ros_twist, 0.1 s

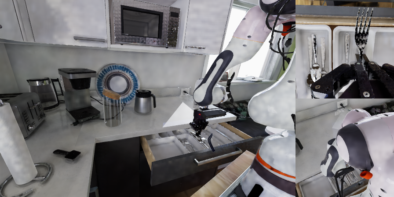R 345 -76 -3, -12 2 -99, 18 98 0, 8. Camera -39 530 437, 82 -48 -32, -49 -87 4

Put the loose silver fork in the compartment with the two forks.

twist: {linear: {x: 0.020, y: -0.004, z: -0.097}, angular: {x: -0.03, y: 0.00, z: 0.01}}
gripper: {position: 0.000}
